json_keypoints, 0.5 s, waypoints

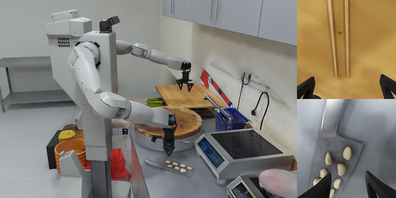R 519 -274 84, 0 0 -100, -1 100 0, 48. L 617 593 201, 0 -3 -100, -76 65 -2, 89. Camera 563 -1684 935, -11 93 -34, 99 12 0
{"right": {"points": [518.0, -274.6, 204.2, 518.9, -308.2, 84.2, 518.2, -240.4, 84.3]}, "left": {"points": [617.9, 596.4, 321.2, 575.8, 627.9, 200.3, 658.9, 557.1, 202.2]}}

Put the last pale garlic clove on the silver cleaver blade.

{"right": {"points": [518.5, -290.4, 253.5, 519.7, -345.0, 133.4, 518.6, -235.0, 133.6]}, "left": {"points": [617.9, 596.2, 321.2, 575.5, 628.2, 200.3, 659.2, 556.9, 202.2]}}
